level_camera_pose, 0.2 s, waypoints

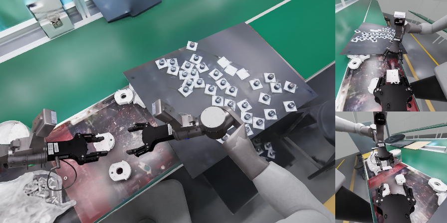R -104 651 168, -94 30 -13, -6 23 97, 70. L -186 619 142, 85 48 22, 36 -24 -90, 41. Camera 785, 1 93 38, 100 -1 0
R474663292406530487494523597070 L454655285585548522536476410041

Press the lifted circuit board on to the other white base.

R474669286410541484489514598070 L454659280579558518533485407000
